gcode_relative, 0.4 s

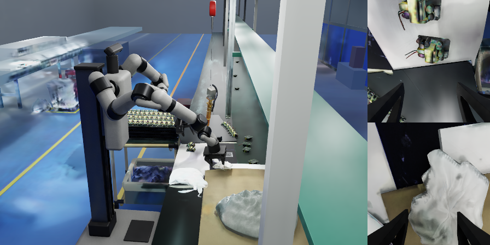R 546 -216 53, 20 20 -96, 97 -17 17, 53. L 372 113 76, 31 20 -93, -94 16 -28, 60. Camera 540 -1687 804, -10 93 -34, 99 11 0

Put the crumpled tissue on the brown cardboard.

T1 G91 G1 X16.0 Y-45.5 Z-1.5 A-1.4 B-2.1 C-5.4 S49.2
T2 G91 G1 X0.0 Y0.0 Z0.0 A0.0 B0.0 C0.0 S61.5
